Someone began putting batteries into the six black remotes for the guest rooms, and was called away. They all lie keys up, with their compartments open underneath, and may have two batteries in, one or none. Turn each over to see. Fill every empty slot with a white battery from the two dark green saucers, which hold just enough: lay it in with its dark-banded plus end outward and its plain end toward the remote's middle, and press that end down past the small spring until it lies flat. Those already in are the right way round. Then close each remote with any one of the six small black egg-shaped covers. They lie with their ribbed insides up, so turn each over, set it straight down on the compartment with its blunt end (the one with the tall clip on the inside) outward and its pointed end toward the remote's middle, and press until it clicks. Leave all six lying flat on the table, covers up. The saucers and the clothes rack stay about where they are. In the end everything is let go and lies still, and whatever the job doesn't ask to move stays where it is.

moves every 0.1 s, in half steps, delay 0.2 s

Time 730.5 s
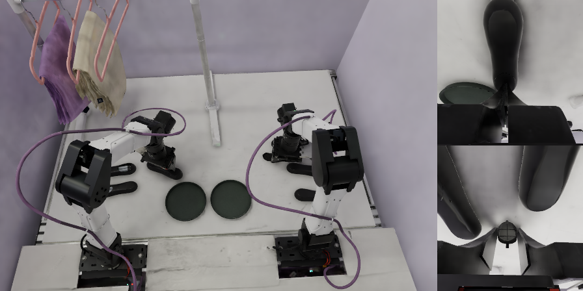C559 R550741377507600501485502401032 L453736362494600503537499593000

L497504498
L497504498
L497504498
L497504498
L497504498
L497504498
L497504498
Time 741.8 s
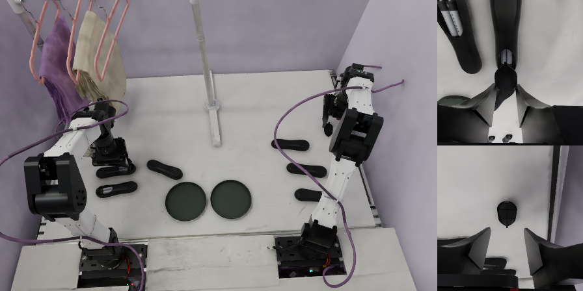C559 R606734408502599515598501481055 L413727365485599499482499598033

R498496503
R498496503
hold
hold
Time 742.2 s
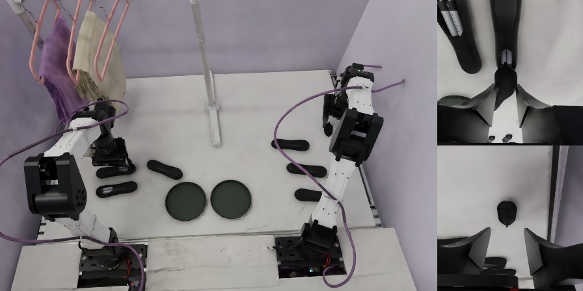C559 R606733408502599515598501481055 L413727365485599499482499598033

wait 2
R498506503503502499500 L501512506502500497490
R501516506 L502522508504500493490
R501530506 L504538505503502492490
R499544504503504499500 L504552498498502492490
R498550499 L505550492495502492490
R498550496 L507542493497504493490
R498536499 L508532495499504494490
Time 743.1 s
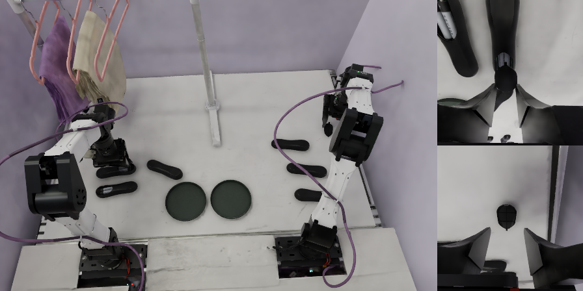C559 R606735408502599516598501480055 L413730366487599500481498598033

R499524502 L508530495498504496490
R499518502 L507528493498504496490
R500514500 L507530490495504497490
R497514498 L506526487495504497490
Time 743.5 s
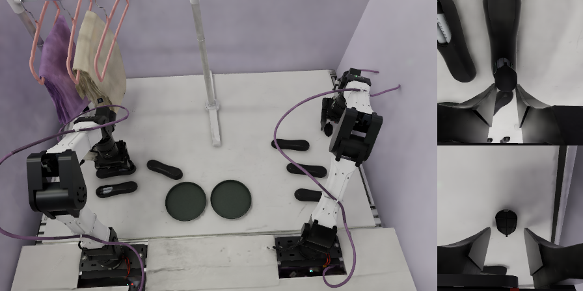C559 R606739408502599516598501480055 L413733367487599500480497598033

R498514496 L507520490495504497490
R498512496 L505518489496504495490
R500506500 L505516489496504495490
L506516487495504497490
